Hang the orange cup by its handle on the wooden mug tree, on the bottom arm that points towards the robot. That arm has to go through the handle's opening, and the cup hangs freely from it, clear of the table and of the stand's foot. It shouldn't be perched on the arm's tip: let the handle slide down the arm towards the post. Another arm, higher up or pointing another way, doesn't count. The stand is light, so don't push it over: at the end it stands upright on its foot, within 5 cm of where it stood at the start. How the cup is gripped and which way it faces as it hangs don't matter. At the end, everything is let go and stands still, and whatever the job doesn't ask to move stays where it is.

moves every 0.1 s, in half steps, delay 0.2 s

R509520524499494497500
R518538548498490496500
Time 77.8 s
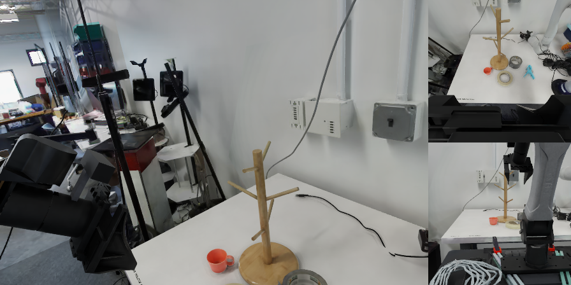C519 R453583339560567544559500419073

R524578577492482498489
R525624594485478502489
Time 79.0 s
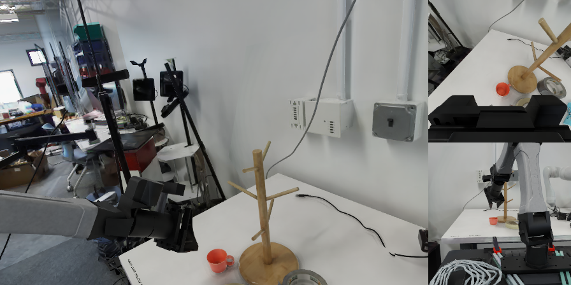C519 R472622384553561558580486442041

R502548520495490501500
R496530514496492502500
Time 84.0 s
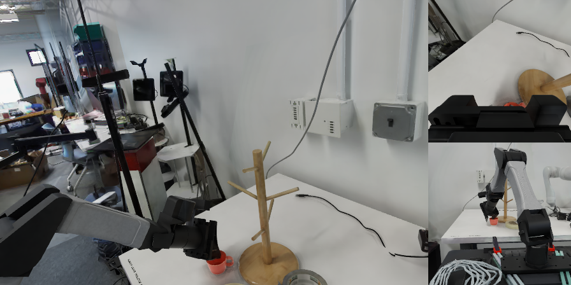C519 R482644399550563560583484447033

R498500499500500500495
hold
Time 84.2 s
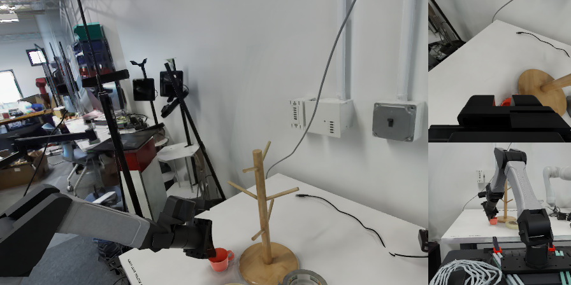C519 R482644399550563560583484447005

R498502499
R496486495497500498496
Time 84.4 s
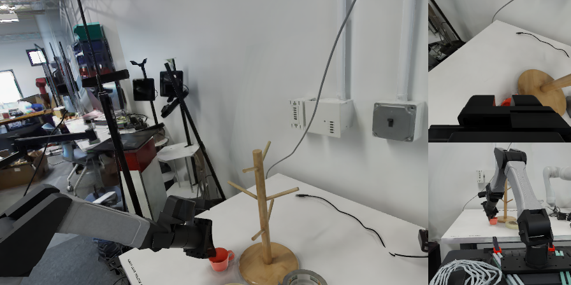C519 R482644399550563560583484447005

R493470491496502495496
R498448476488504481496
R503426460482506471496
R516412438474510454496
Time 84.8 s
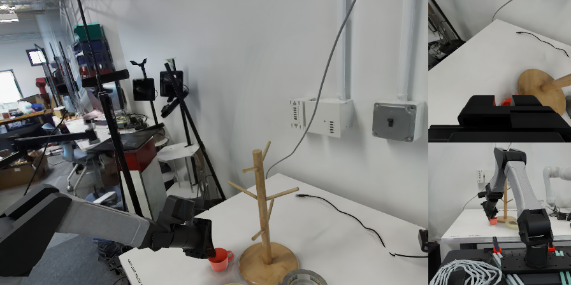C519 R482644398550563559583483447005

R530406422469512442496
R541410412464514435496
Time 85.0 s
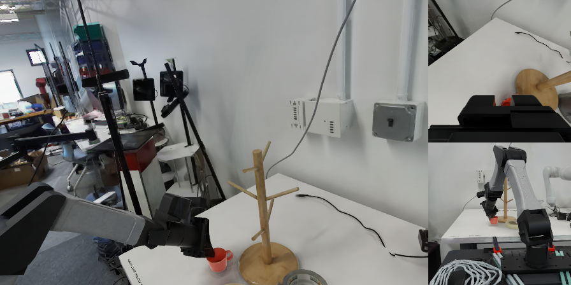C519 R482641396555563555581476447005

R543420404458514433496
R543428400456516434496
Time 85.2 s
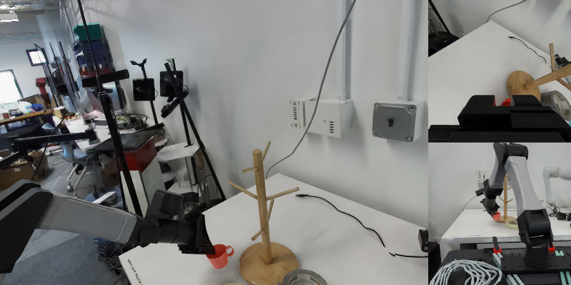C519 R484635392564558550576461448005

R542432402453516435496
R544434403452516436496
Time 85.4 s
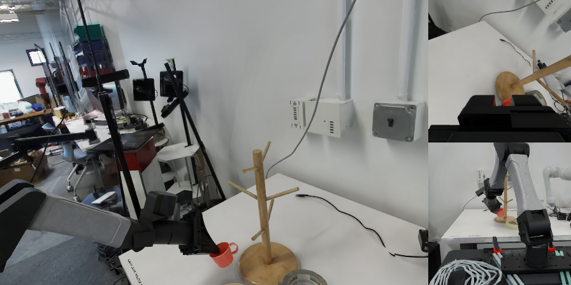C519 R488631387575550544566445449005

R546438404449518437496
R546448407448518439496
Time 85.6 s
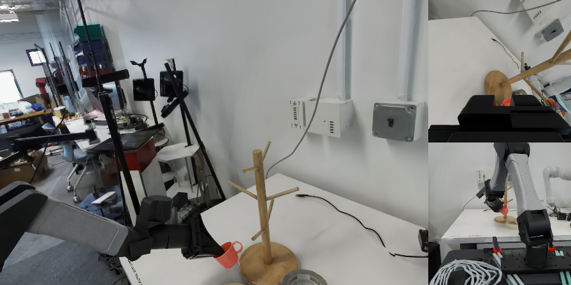C519 R491627382584539538554430453005

R548468403443520443496
R542510422445520460496
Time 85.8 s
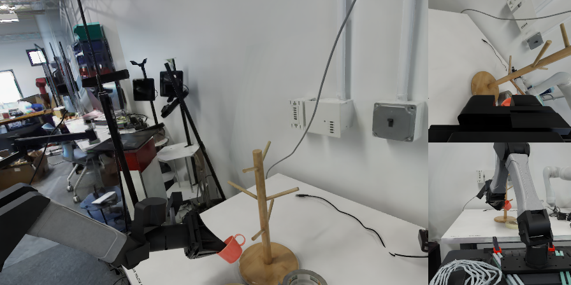C519 R495619378591524533538419456005

R532534449447518475496
R518532481463512487496
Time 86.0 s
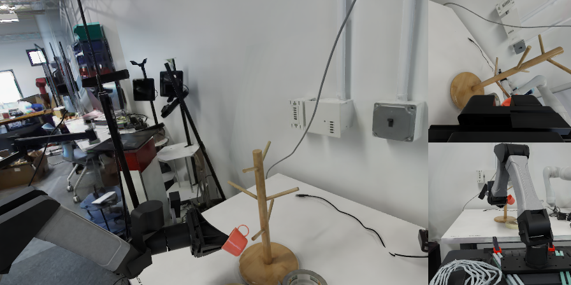C519 R500614374596509528520410461005

R513508501479508492496
R511482504492504493496
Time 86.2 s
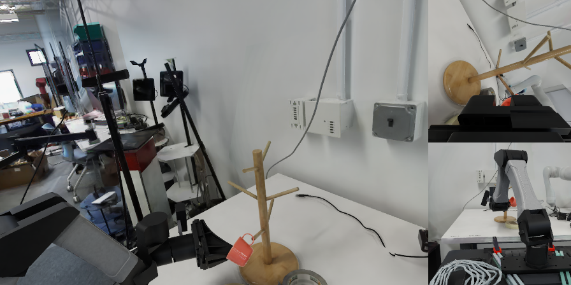C519 R501620370597508523515405472005

R509476501498502492496
R508478498499502495496
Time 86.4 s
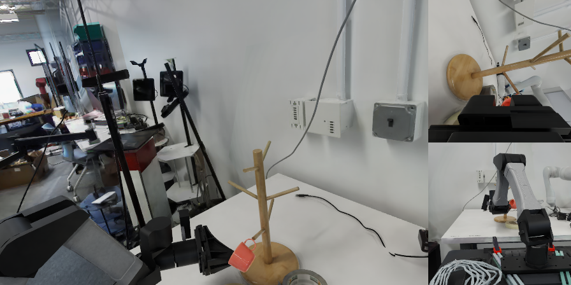C519 R502622370597509521513404477005

R508480498
R508480498
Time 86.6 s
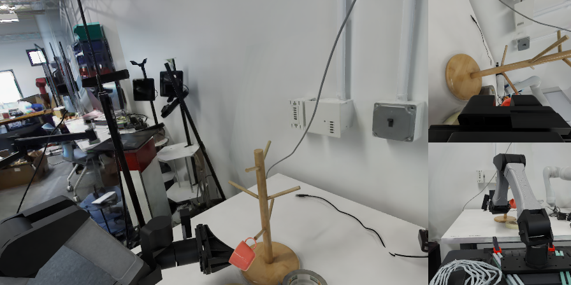C519 R503622370598508520513403478005

R505482499
R505484499
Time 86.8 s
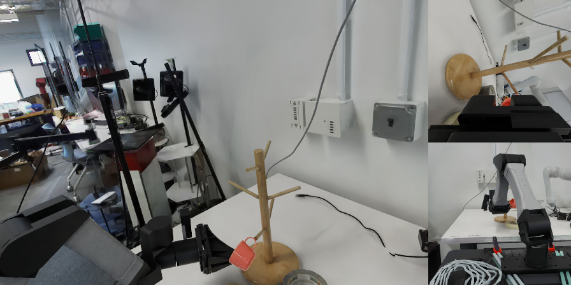C519 R503621370598508520513403478005

R504488498
R503490499
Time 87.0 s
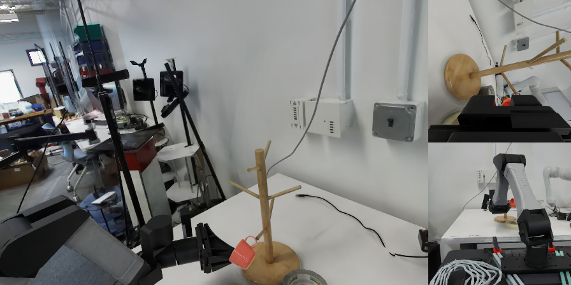C519 R503621370598508520512403479005

R500492500
R500492500
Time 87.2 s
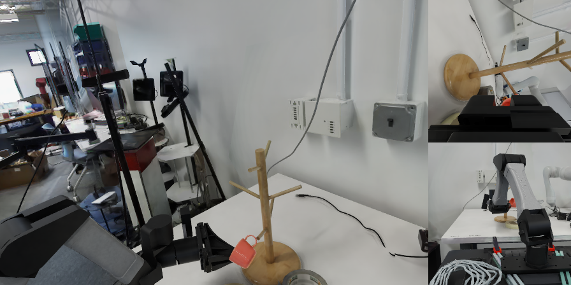C519 R503620370598507520512403479005

R500494500
R500494500
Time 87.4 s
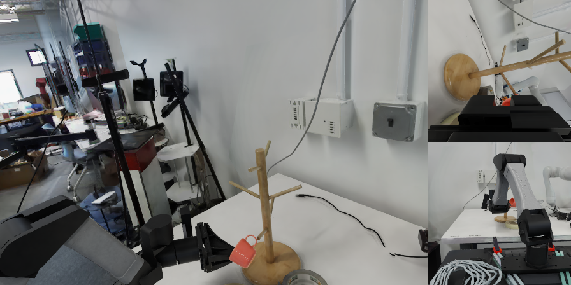C519 R503620370598507520511403479005

R500494500
hold
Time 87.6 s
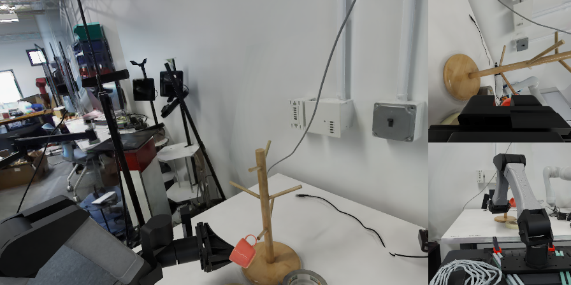C519 R503620370598507520511403479005

hold
R496492491512506495496
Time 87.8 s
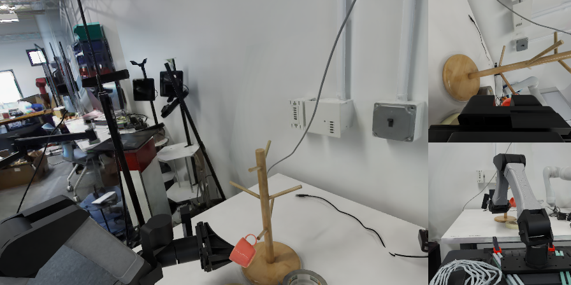C519 R503620370598507520511403479005

R493488480522510490496
R505484473538518488496
R514494469547524488496
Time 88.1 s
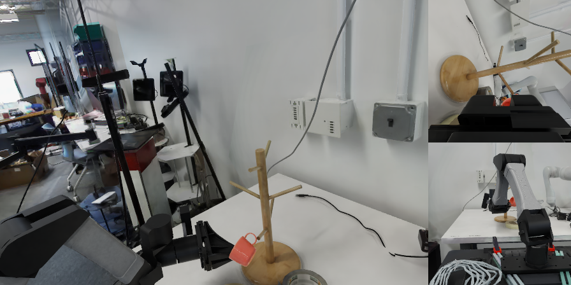C519 R503617370598503519508403475005

R517514487535520495496
R517534503521514501496
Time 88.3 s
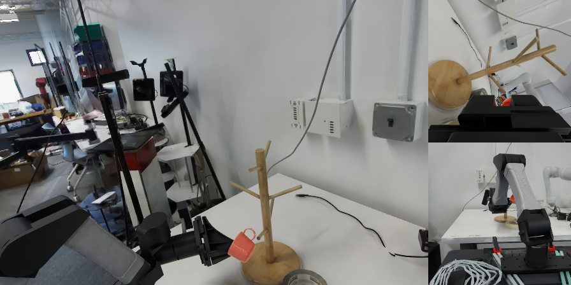C519 R504613369599495515501407464005

R511546509509508505496
R506548510503504507496
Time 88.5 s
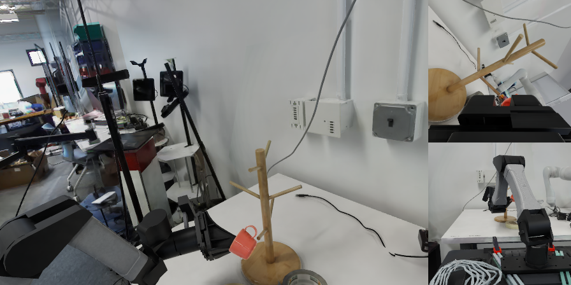C519 R505610369599490510495411455005

R502540504501502505496
R502536501500502507496
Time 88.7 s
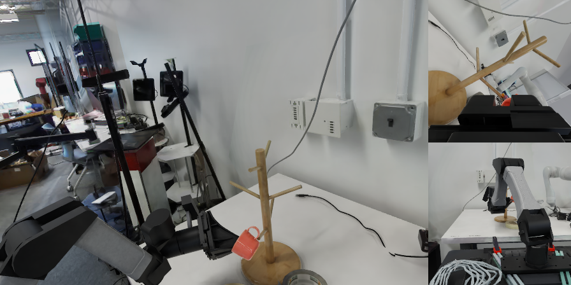C519 R507612369599489508494412453005

R500534500499502506496
R500534500499500506496
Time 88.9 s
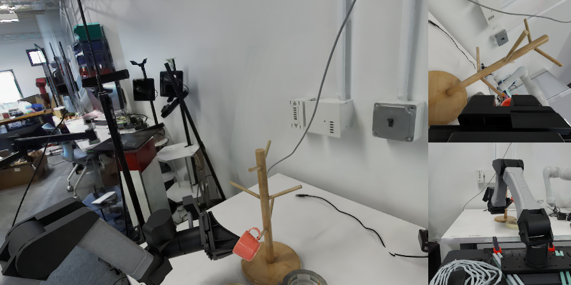C519 R507612369599489507494412453005

R500536500499500506496
R500536500499500506496
